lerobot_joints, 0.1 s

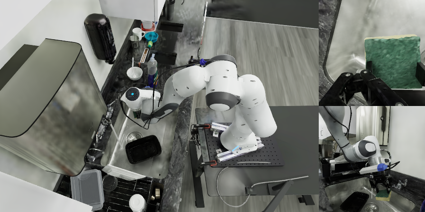R joints 13 31 -27 -117 -10 149 -13, 590 -197 40, 2 -33 -94, -16 93 -33, 65. Camera 469 470 1081, -1 -56 -83, -100 2 0
{"j1.pos": 12.8, "j2.pos": 30.9, "j3.pos": -27.5, "j4.pos": -117.2, "j5.pos": -9.7, "j6.pos": 149.0, "j7.pos": -12.8, "grip.pos": 74}

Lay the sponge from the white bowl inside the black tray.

{"j1.pos": 15.8, "j2.pos": 27.6, "j3.pos": -27.3, "j4.pos": -120.4, "j5.pos": -11.3, "j6.pos": 150.1, "j7.pos": -12.9, "grip.pos": 29}
